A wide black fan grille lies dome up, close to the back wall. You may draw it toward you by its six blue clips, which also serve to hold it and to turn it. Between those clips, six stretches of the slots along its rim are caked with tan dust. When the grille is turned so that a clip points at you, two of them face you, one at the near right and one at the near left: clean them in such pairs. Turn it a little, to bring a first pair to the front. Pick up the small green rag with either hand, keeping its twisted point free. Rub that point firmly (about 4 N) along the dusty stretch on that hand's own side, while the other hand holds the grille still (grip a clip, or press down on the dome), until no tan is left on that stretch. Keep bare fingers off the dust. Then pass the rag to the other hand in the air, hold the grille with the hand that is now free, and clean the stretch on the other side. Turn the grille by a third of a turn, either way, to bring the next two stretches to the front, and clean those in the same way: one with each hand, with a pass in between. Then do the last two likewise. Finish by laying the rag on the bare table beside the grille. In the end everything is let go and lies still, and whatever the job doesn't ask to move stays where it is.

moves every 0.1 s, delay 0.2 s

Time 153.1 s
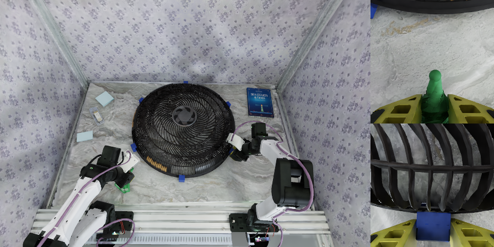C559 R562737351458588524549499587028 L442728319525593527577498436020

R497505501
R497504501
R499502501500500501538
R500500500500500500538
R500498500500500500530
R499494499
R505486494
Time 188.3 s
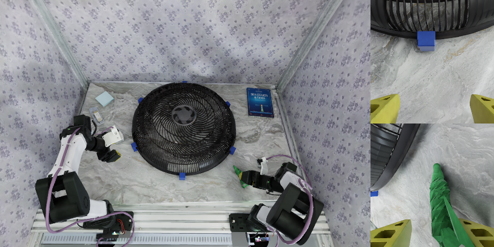C559 R569734320434564540571570504040 L427718344544587522548498412063

R517450492501497498500
R508452491500496498500
R501460489498496499500
R495477489496496501500
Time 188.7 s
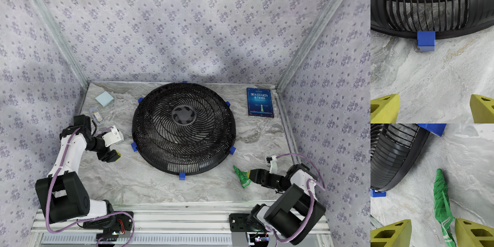C559 R576723320436564543572569505040 L427718344544587522548498412063

R497488491496497501500
R499494494497498499500
R502496497
R503496499
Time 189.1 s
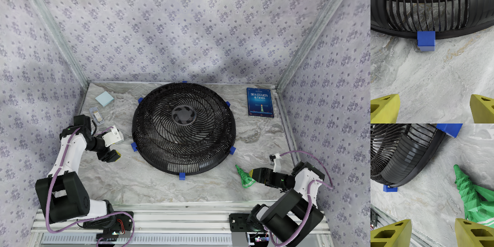C559 R575716317434563541571570506040 L427718344544587522548498412063

R504496500
R503497500
R502498500
hold
